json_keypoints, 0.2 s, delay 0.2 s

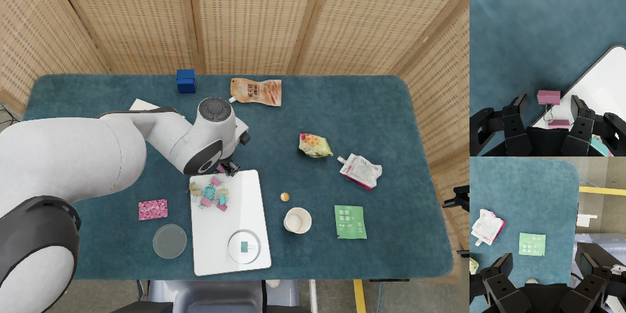R 299 -485 302, 0 0 -100, -100 -8 0, 85. L 507 6 31, -4 -2 -100, -65 -76 4, 56. Camera 218 -25 869, 36 -1 -93, 3 -100 2
{"right": {"points": [298.9, -486.0, 422.4, 351.1, -481.2, 302.3, 246.5, -489.6, 302.4]}, "left": {"points": [512.1, 9.0, 150.8, 482.4, -22.6, 32.6, 531.5, 35.3, 29.3]}}

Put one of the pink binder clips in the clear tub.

{"right": {"points": [298.8, -485.8, 422.6, 351.0, -481.1, 302.5, 246.3, -489.5, 302.6]}, "left": {"points": [513.6, 8.4, 147.8, 502.2, -4.0, 28.5, 516.7, 13.1, 27.4]}}
